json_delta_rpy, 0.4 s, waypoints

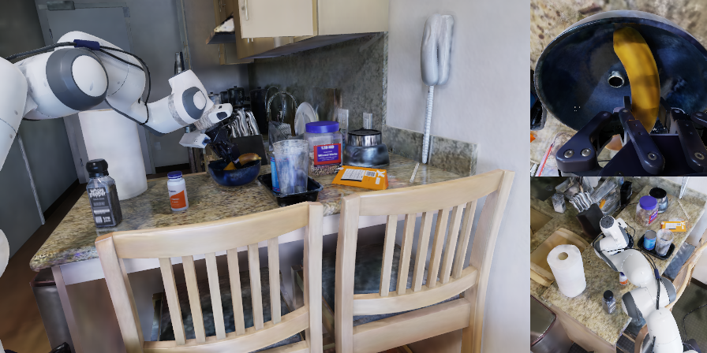R 829 -6 57, 37 -24 -90, 45 89 -5, 34. Camera -163 -574 347, 87 40 -29, 40 -92 -8

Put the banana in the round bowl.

{"arm": {"position": {"x": 0.1, "y": -0.1, "z": -0.4}, "grip": 0.53}}
